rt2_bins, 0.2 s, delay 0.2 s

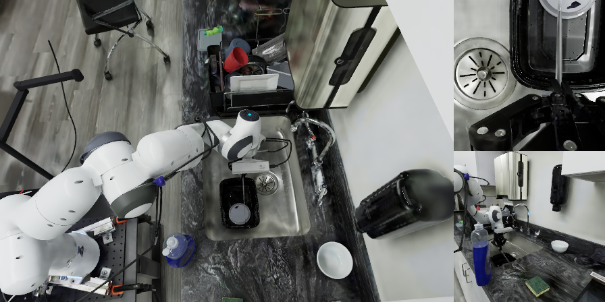R 629 260 -57, -6 -23 -97, -100 5 4, 5. Camera 515 -189 1085, 5 45 -89, 99 -12 -1

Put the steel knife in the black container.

0 128 128 128 127 127 128 255
